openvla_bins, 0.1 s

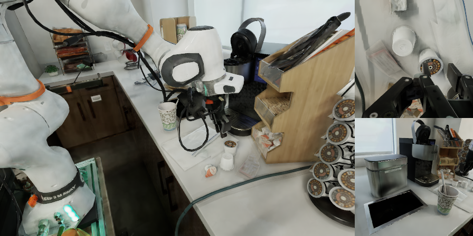R 153 48 643, 28 80 53, -29 -46 84, 32. Camera 487, -9 -86 -49

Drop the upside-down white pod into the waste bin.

128 136 124 128 122 124 196
